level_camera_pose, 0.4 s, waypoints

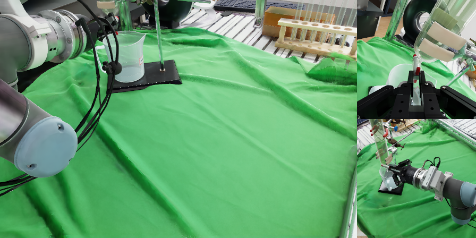R -180 256 654, 27 30 91, 88 -45 -12, 12. Camera 419, -4 65 76, 100 6 0
R455564413527530591588455488012

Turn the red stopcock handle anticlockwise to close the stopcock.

R454564413544517588561422484000
